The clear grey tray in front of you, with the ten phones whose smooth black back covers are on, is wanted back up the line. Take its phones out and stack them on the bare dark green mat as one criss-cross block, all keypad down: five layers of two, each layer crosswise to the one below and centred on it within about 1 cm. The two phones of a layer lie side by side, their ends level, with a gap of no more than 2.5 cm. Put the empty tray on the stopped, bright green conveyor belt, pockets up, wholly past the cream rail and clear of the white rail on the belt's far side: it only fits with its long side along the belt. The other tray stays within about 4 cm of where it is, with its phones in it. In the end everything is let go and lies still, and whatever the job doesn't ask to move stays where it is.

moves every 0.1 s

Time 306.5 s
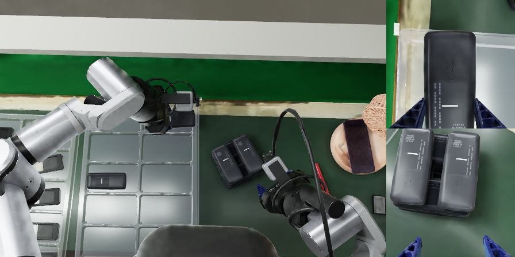C576 R545760278469585543582500558057e595699192 L482763319538593502504500400047e413682273

R523498490500498499500 L516497486500497500490
R527496486500496499500 L522500481500494501490
R536496483500497498500 L530500476500495499490
R523498489 L520500484
R523499489499498499500 L518500484500497500490e505500502
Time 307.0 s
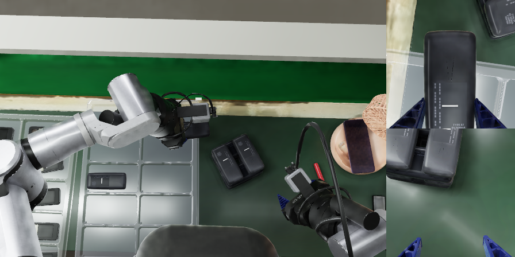C576 R556758272467584542578500562057e601687184 L492763311537593506514500401047e415684272

R528496486499496500500 L523500481500494500490e508501503
R536497484499497499500 L531499476500495499490
R524499490 L519499485
R524499489500499499500 L518499484500498500490
R528496485500497500500 L523500482500494500490
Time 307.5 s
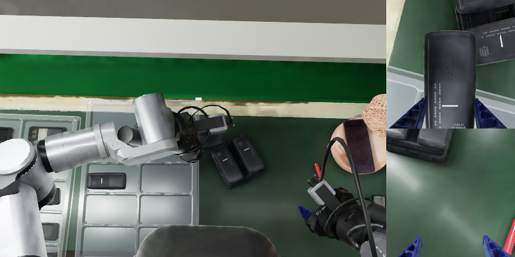C576 R569755265464584540574500567057e604674177 L502763302536593510525500403047e419686273

R536497482499497499500 L531499475500494499490
R523498490 L517500485
R510501497 L517500484499498500490
L522501481500494501490
L527500477500495500490
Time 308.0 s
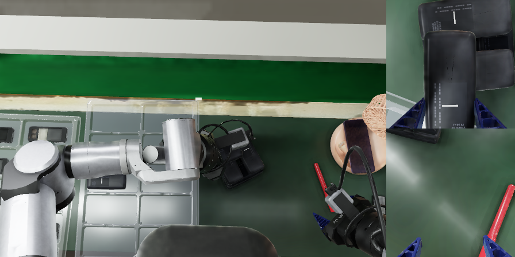C576 R576755261463585539573500568057e604668174 L514763292535593513535500406047e428690273

L517499485
L513499489500497500490e512496504
L514500490500496500490e513495505
L515499489500499500490
L510500492500498500490
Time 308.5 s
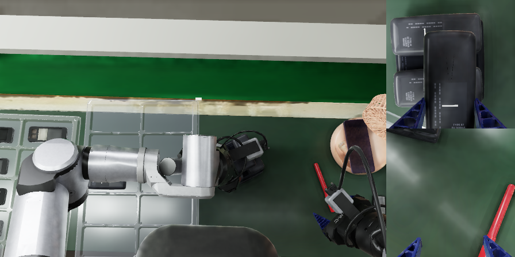C576 R576755261464585539573500569057e605668175 L521763286534593515541500409047e435690273

L507500494
L506500494500499500490e507493505
L506500495e507491506
L505500497501499500490
L506500496
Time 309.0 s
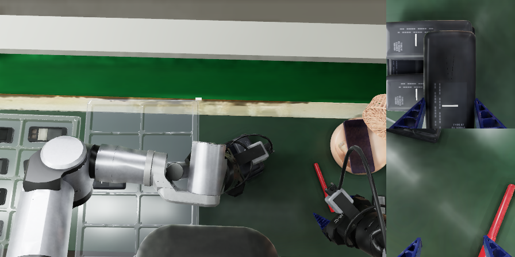C576 R576755261464585539573500569057e605668175 L524763284534593516543500410047e438688275

L505500495
L503500497e506492505
Le504491505
hold
hold
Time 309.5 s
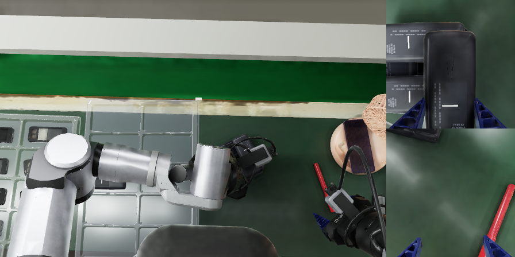C576 R576755261464585539573500569057e605668175 L525763283534593516543500410047e440687275

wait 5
L504507504
L507514509
L507515506
L505514503
L504511500
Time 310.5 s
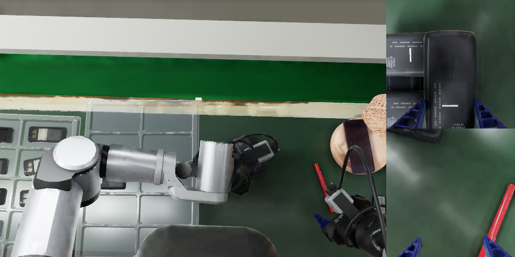C576 R576755261464585539573500569057e605668175 L528769286534593517543500410047e443688274

L502509499
L501506498500499500514
L500503498500499500511
L501491498499500500507e501491505
L501480498e500486508
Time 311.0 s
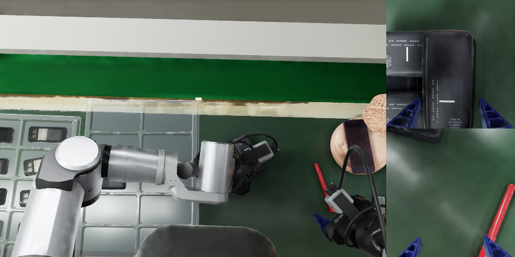C576 R576755261464585539573500569057e605668175 L528768286534593516545500410057e442688275

L487477499501503500500
L474481497501504499500
L474487497501504499500
L474493494500505498500
L469498494500505498500
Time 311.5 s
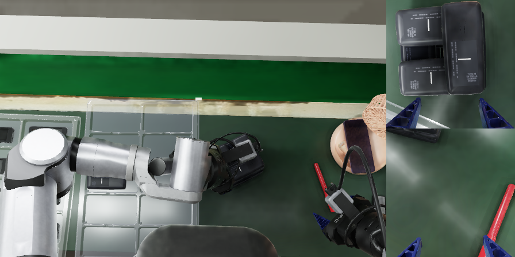C576 R576755261464585539573500569057e605668175 L515761286537592516538501408057e429682277

L465500495500504498500
L481501494500503499500
L480501495500503499500
L472500494500505498500
L463501495500505499500
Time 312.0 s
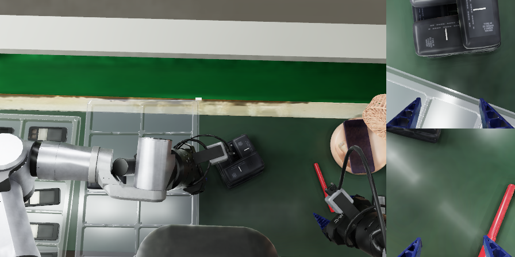C576 R576755261464585539573500569057e605668175 L500761285540591514532501405057e412679273

L480500494500503499500
L480502495500503499500e479499488
L472502494500505498500
L464503496499504499500
L481501496
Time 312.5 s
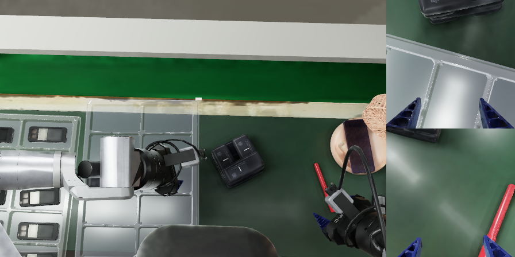C576 R576755261464585539573500569057e605668175 L487762284542590511525501403057e398675267

L480503496500502499500
L472504495500505498500
L463508494499504499500
L479504496e485495486
L479507496500502499500
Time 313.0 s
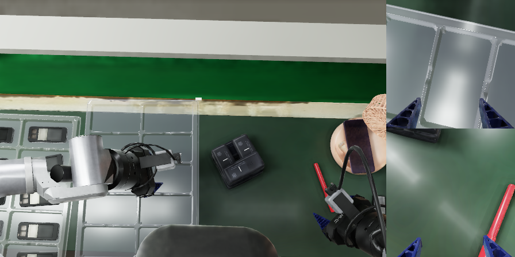C576 R576755261464585539573500569057e605668175 L474763283546588509518500402057e388670260

L473508497500504498500
L463511497500504499500
L478507498
L478509497499501500500
L473510496499504498500
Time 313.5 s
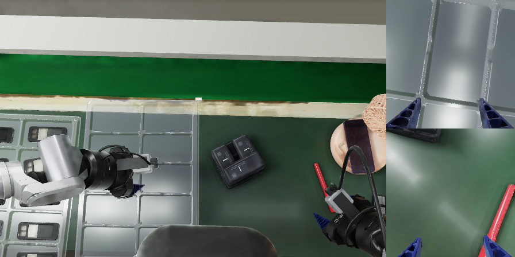C576 R576755261464585539573500569057e605668175 L461767282549587506511500401057e382665254

L463514497500503499500
L478509499
L478508497499502500500
L472509497500504499500
L465513498500502500500
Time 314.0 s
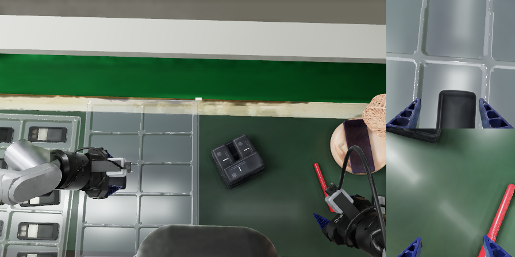C576 R576755261464585539573500569057e605668175 L446772282551586503504501400057e378662249

L479509498499502499500
L483506499
L483506499500502500500
L483506498
L487504498499501499500
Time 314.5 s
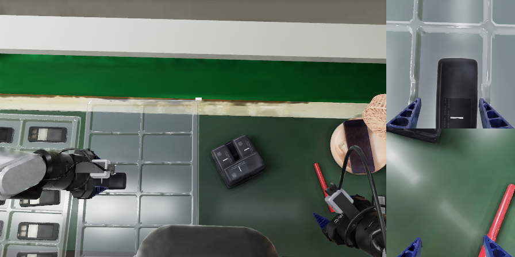C576 R576755261464585539573500569057e605668175 L438775281552585501501501400057e377664246

L490504498
L491504499
L494503498500501500500
L494503498
L494502498499501499500
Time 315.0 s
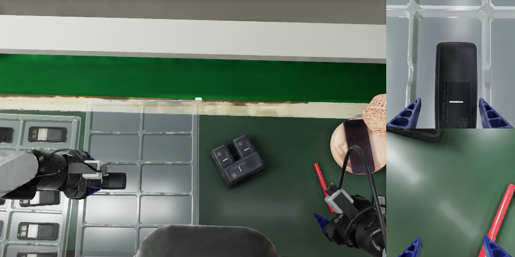C576 R576755261464585539573500569057e605668175 L433777281552585500499501400057e376665244

L494502498
L497502499
hold
L502500499
L502500499
L502500499
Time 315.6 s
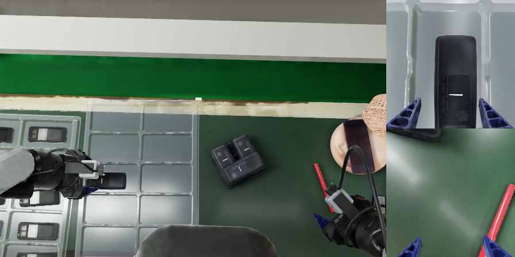C576 R576755261464585539573500569057e605668175 L432777281553585500499500400057e376666243

hold
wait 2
L500503499
L500505498
L502506498
L503507500
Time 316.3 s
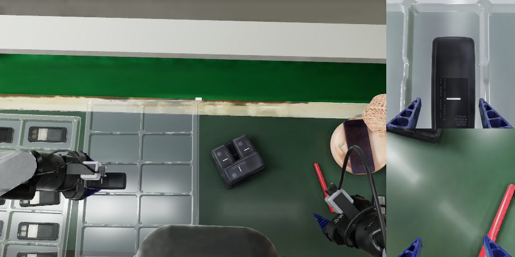C576 R576755261464585539573500569057e605668175 L433779281553585499499500400057e376667244

L502508500
L500508500
L500507500
L499507499
L499506499
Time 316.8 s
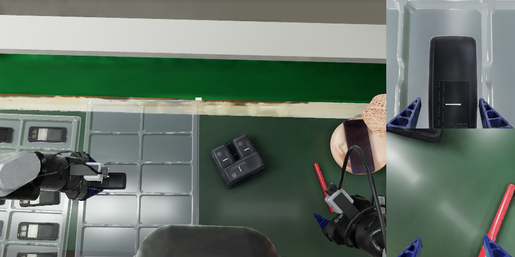C576 R576755261464585539573500569057e605668175 L433782281553585499499500400057e377670244

L499505500
L499503500500500500479
L499502499500500500479
L499501500501500500489
L500501500501500500490
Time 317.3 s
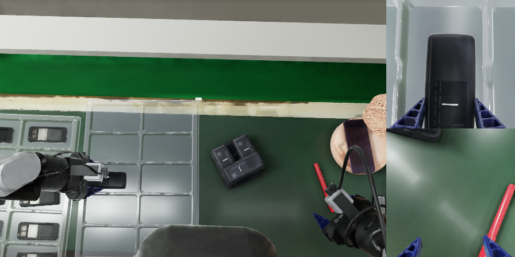C576 R576755261464585539573500569057e605668175 L433783281553585499499500400047e377669244

L501489500500500501490
L501477500500500501490
L509460503
L515450502500499499490
L526463505501498499490
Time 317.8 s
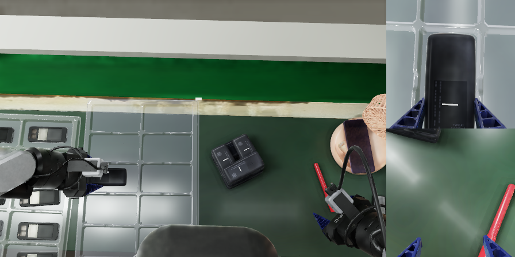C576 R576755261464585539573500569057e605668175 L437767281553585501502499400047e375659244

L532481507501497500490
L537487506501496499490
L523492504
L524497503500499499490
L530499507500496500490
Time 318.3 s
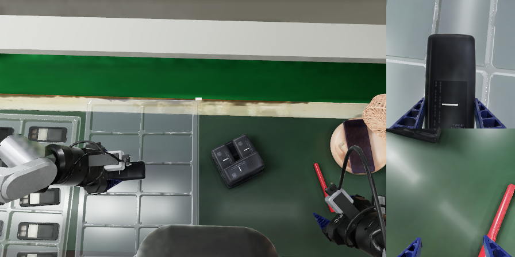C576 R576755261464585539573500569057e605668175 L451763284552585505510500400047e378659249

L538497508501496499490
L525498504
L526499504500498499490
L531500507500495500490
L538498507501495500490
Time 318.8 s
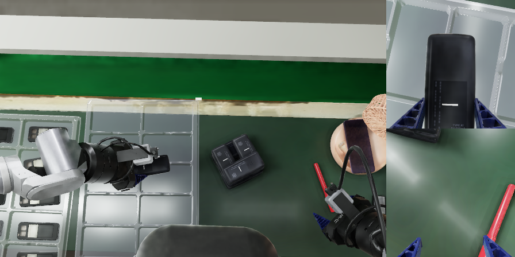C576 R576755261464585539573500569057e605668175 L467764287551585510519500402047e384665256

L525497505
L526497504500498499490
L531499508500495500490
L537497509501496499490
L523498507
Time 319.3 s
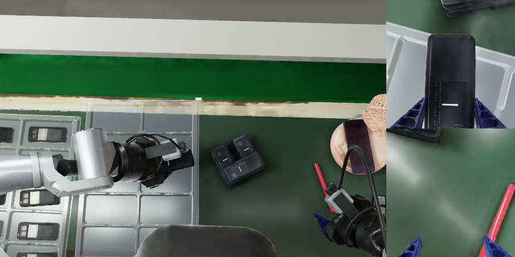C576 R576755261464585539573500569057e605668175 L482763290551585513525500403047e392673263

L523499507501497500490
L530499509501494500490e521521509
L538497508500495499490e525523510
L523499506500497500490
L523499507501497500490
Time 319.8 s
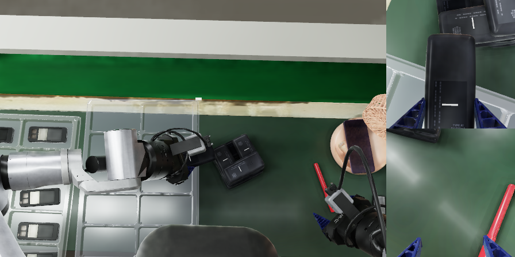C576 R576755261464585539573500569057e605668175 L496763293550585517533500405047e402681267

L529500509500495500490
L535498509500495499490
L523499508501496500490
L519498506501497500490
L518499506
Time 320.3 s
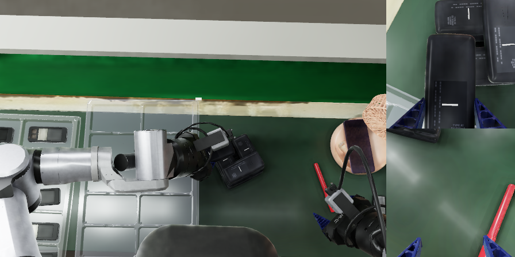C576 R576755261464585539573500569057e605668175 L509763295548585520540500408047e414687270

L517498506501498500490
L512499506e513507500
L511498504501498500490e510507500
L509499503
L508500502
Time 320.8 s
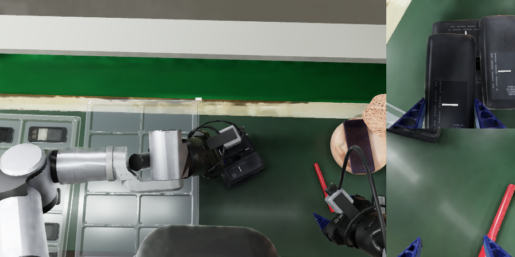C576 R576755261464585539573500569057e605668175 L515763297548585522542500409047e420690271

L507499503500499500490
L507499503
L508498504500499499490
L505499503
L502499502
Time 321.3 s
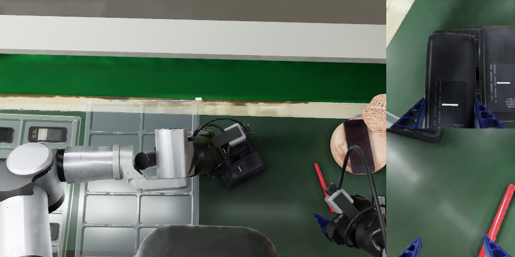C576 R576755261464585539573500569057e605668175 L518763297547585523544500410047e423690271

L501498501
L501498501
L501498501
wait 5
L503507506501498500490
L506513512501497500490
L506517508
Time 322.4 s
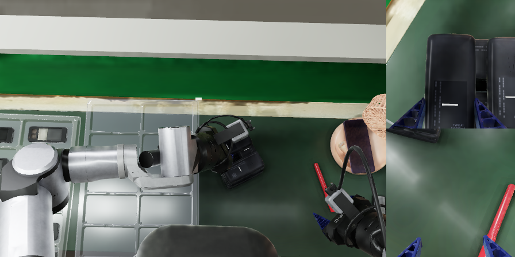C576 R576755261464585539573500569057e605668175 L520765301548584525546500411047e425691271

L504517504
L502514500
L499511499
L499507498499500501514
L499505498499500501511
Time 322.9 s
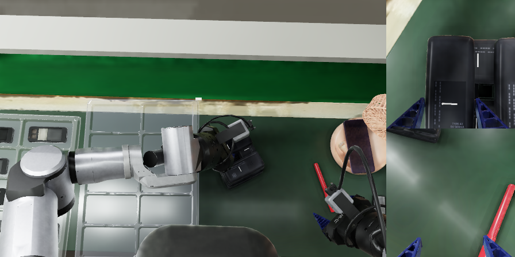C576 R576755261464585539573500569057e605668175 L521770302547584525546500411054e427693271

L500492498500500501507
L499481499
L488478496500502499500
L474483492500504499500
L474490490500504499500
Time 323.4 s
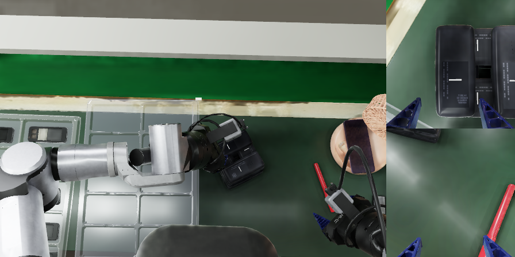C576 R576755261464585539573500569057e605668175 L514762300548584524544500410057e419689271

L476495488501504498473e470499489
L470500487501505499473e466499485
L466502486500505499485
L481501491499503499500
L480502490500503499500
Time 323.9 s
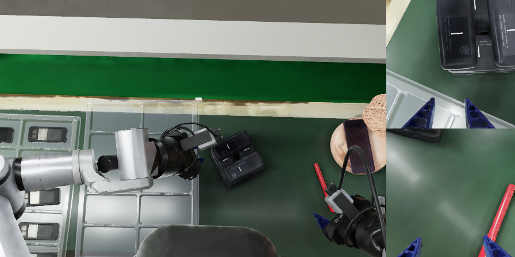C576 R576755261464585539573500569057e605668175 L501760295553582521536501407031e404686266

L472501488501505498500
L464503486500505499500
L480502490
L480503490499502500500
L472503486499504499500
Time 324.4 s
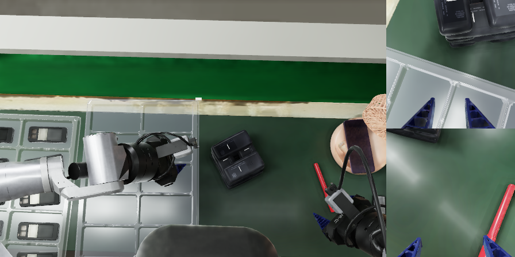C576 R576755261464585539573500569057e605668175 L488760291556581518529501404031e392679260

L463505485500505499500
L479504490500503500500e485493485
L479505490499502500500e487494486
L473504488500505498500
L463508487500505499500
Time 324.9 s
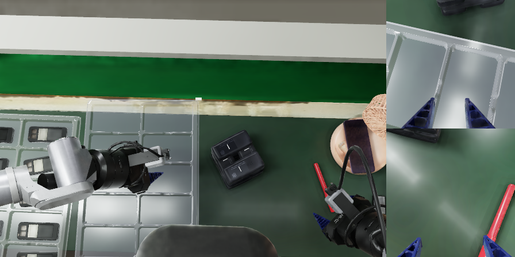C576 R576755261464585539573500569057e605668175 L474761286560579514521501402031e382672252

L478507492
L477507493499501500500
L472507489499504499500
L462511488499504500500
L478507494
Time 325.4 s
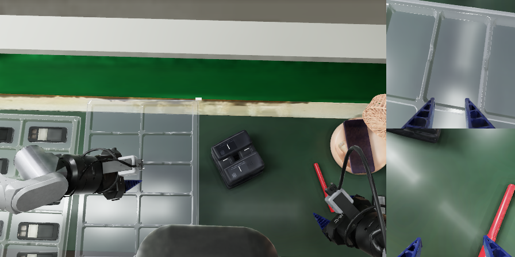C576 R576755261464585539573500569057e605668175 L461764282562578509514500401031e377664246

L476509493500501501500
L471509488500504499500
L463512488499503499500
L477508493
L477508492499502500500
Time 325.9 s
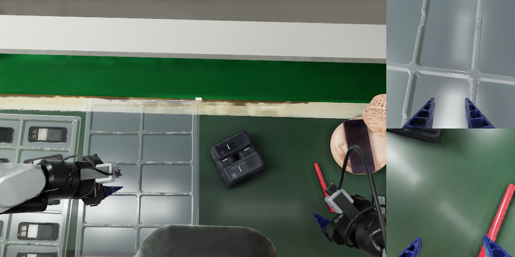C576 R576755261464585539573500569057e605668175 L449767278565576506508501400031e374664239

L472509489500505499500
L466511489499503500500
L477507492
L482506494499501500500
L483506493499503499500
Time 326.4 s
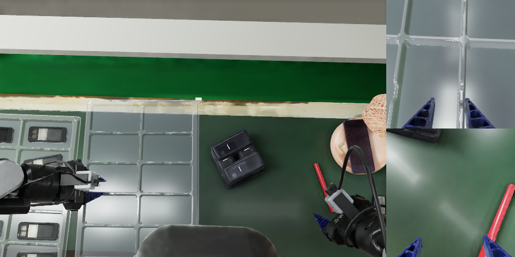C576 R576755261464585539573500569057e605668175 L437770274566575502502501400031e372665234

L483506493
L487505494499501499500
L489504494
L491504496500501500500
L493503495
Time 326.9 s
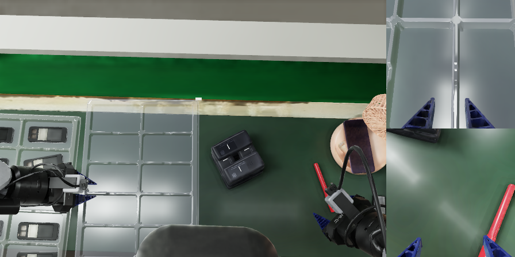C576 R576755261464585539573500569057e605668175 L431772273566575500499501400031e372666232

L493503496
L493503495499501500500
L493503496
L497502497
L499502498
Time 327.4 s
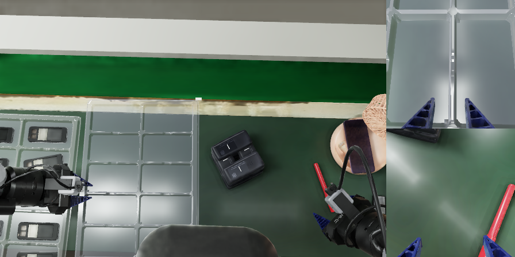C576 R576755261464585539573500569057e605668175 L428773272566575500498501400031e372667232

L500501498
L500501498
L500501498
L500501497
L500501498
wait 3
L504509500
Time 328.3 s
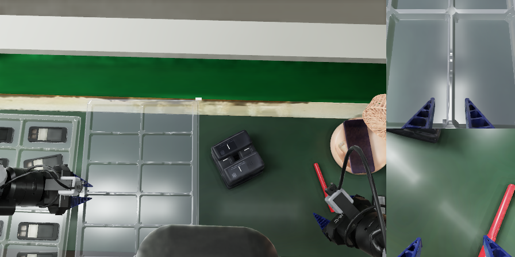C576 R576755261464585539573500569057e605668175 L429773271567575499498500400031e372667232

L508517500
L507518500
L504515501
L501513501
L500512501
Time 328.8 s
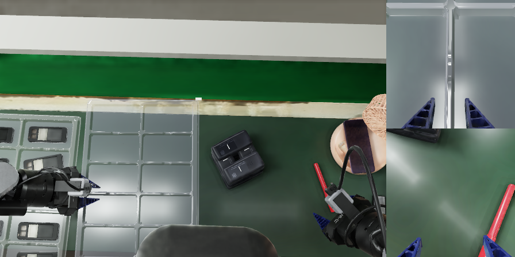C576 R576755261464585539573500569057e605668175 L432781271567574499498500400031e374674233

L500509501500500500488
L500505500500501500488
L499503500500500500475
L499502500500500500481
L500501499500500500494
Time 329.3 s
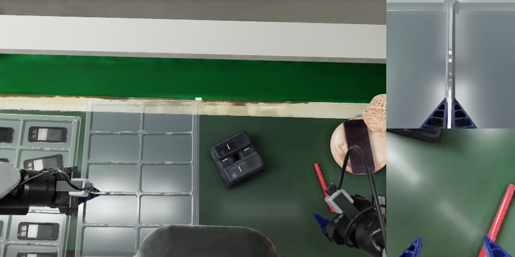C576 R576755261464585539573500569057e605668175 L432783271567574499498500400006e375676233

L500501500500500500495
L500492500500500500495
L500483500
L498472504
L497465507500499500495
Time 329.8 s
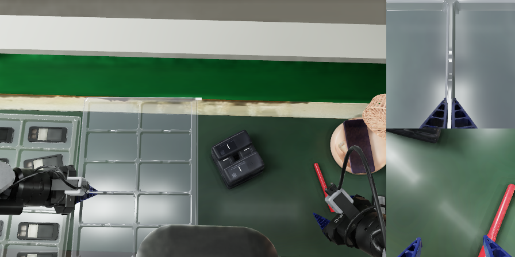C576 R576755261464585539573500569057e605668175 L430775272567575499499500400006e373671232

L490476518501497500495
L485491527501495499495
L483498527501494500495
L483499529501494501495
L482499531500493500495
